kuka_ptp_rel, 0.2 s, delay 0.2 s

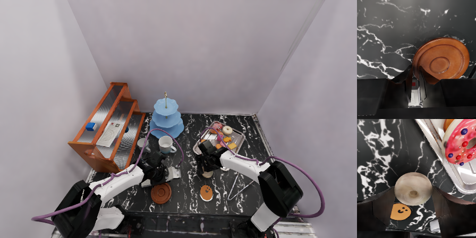R joints 36 99 61 -34 7 17, 277 -116 33, 32 7 -95, 31 -95 3, 66. L joints -34 77 40 -33 16 43, 194 143 37, 11 -41 -91, -98 -19 -3, 13. Camera -77 50 847, 68 1 -74, 4 -100 2

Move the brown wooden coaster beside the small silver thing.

R: PTP_REL {A1 0.04, A2 0.01, A3 0.06, A4 -0.14, A5 0.08, A6 0.10}
R: GRIP(25.3)
L: PTP_REL {A1 0.03, A2 -0.01, A3 0.09, A4 -0.08, A5 0.00, A6 0.03}
L: GRIP(0.0)
